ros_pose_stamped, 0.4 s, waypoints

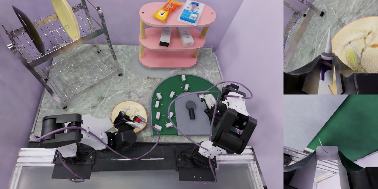R 188 -431 57, 0 2 -100, 63 -78 -1, 38. L 206 73 86, 98 -11 -16, -19 -74 -65, 26. Camera -175 -9 962, 50 -1 -87, 2 -100 3
right_pose: {position: {x: 0.1878, y: -0.4312, z: 0.0572}, orientation: {x: -0.943, y: -0.334, z: -0.004, w: 0.007}}
right_gripper: {position: 0.0383}
left_pose: {position: {x: 0.2058, y: 0.0726, z: 0.0861}, orientation: {x: -0.698, y: 0.307, z: -0.617, w: 0.195}}
left_gripper: {position: 0.0263}

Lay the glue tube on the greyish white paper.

right_pose: {position: {x: 0.1873, y: -0.4333, z: 0.0496}, orientation: {x: -0.943, y: -0.332, z: -0.002, w: 0.009}}
right_gripper: {position: 0.0000}
left_pose: {position: {x: 0.2059, y: 0.0726, z: 0.0861}, orientation: {x: -0.700, y: 0.306, z: -0.615, w: 0.193}}
left_gripper: {position: 0.0000}
